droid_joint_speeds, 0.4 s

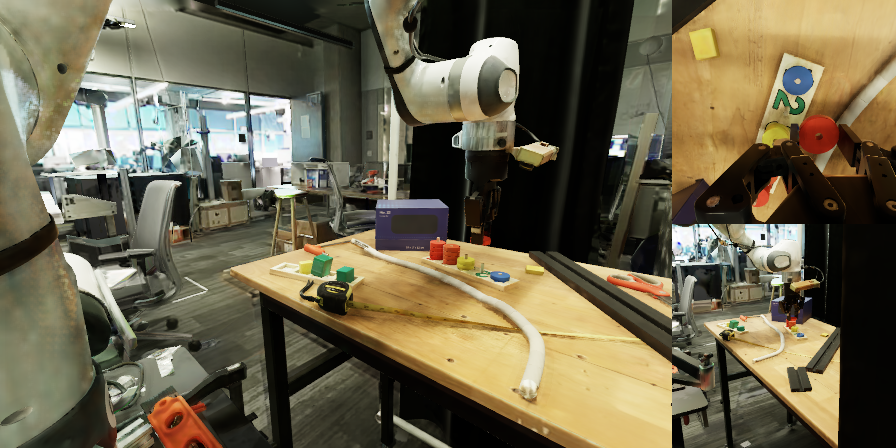R joints -11 30 14 -100 -7 133 -94, 682 24 101, 6 1 -100, -99 -16 -6, 36. Camera 53 -282 267, 63 75 -21, 76 -64 -2

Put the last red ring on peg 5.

[0.18, 0.12, -0.01, 0.19, -0.04, -0.04, 0.30, 0.74]
